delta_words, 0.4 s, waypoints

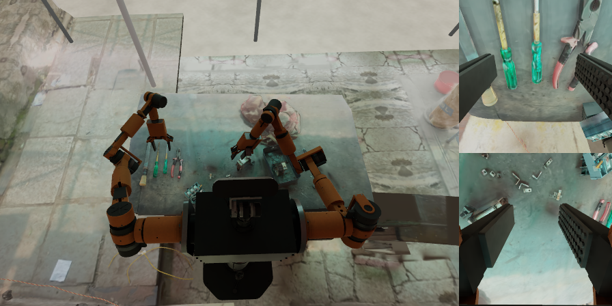R 28 1112 547, -34 94 -6, -92 -34 -19, 44. L -378 1229 651, 1 94 -35, 100 1 4, 71. Camera 1322, -1 89 46, 100 1 0

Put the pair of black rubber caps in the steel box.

R right 119 down 47 away 30 tipaway 4 cw 2 tipright 2 open 1 L right 2 down 2 near 1 tipaway 0 open 1
